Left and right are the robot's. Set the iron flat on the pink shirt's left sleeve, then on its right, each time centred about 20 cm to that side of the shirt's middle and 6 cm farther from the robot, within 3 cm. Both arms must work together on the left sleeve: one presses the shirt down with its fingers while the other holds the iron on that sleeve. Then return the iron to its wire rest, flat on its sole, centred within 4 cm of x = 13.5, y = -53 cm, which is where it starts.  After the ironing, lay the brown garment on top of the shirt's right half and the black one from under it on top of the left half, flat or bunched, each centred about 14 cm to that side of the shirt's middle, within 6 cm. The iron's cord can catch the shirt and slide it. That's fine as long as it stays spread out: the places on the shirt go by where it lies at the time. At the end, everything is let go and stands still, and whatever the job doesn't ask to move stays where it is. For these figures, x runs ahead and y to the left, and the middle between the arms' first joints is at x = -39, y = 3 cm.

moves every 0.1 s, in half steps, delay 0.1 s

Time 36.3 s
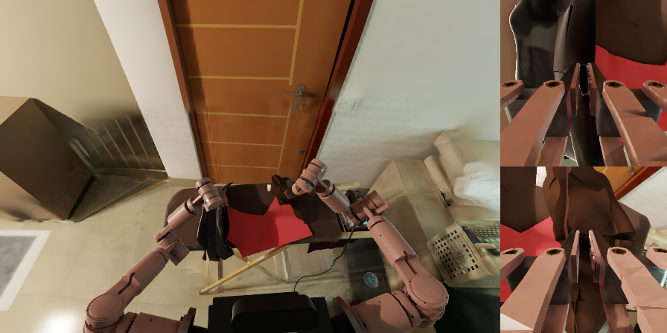C551 R546734395504588547588475540010e596694348 L468748387511596526599488503008e420708333

R506598496 L604490471501500482493
R504572498 L589520482499500488493
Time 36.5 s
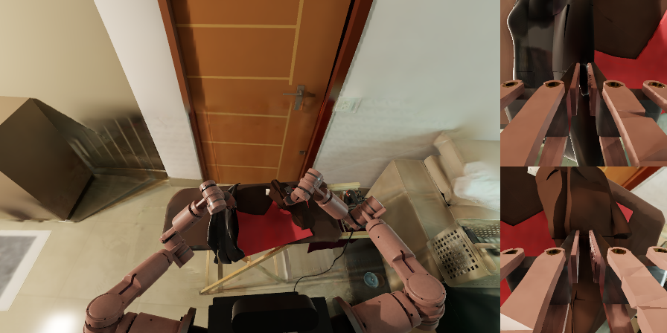C551 R546746395504588546588475540010e598702347 L479746383518595527598480504008e425709331

R504552496 L575548493
R500544498 L564562498
